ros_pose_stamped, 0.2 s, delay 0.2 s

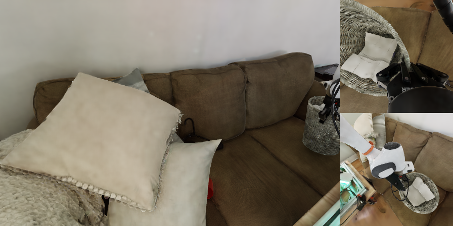R 350 -440 282, -2 -19 -98, 0 98 -19, 8. Camera 72 725 853, 69 -45 -57, -51 -86 6
pose: {position: {x: 0.3499, y: -0.4395, z: 0.2825}, orientation: {x: -0.002, y: -0.995, z: 0.096, w: 0.010}}
gripper: {position: 0.0084}

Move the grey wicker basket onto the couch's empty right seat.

pose: {position: {x: 0.3580, y: -0.4576, z: 0.2600}, orientation: {x: 0.001, y: -0.995, z: 0.099, w: 0.003}}
gripper: {position: 0.0000}
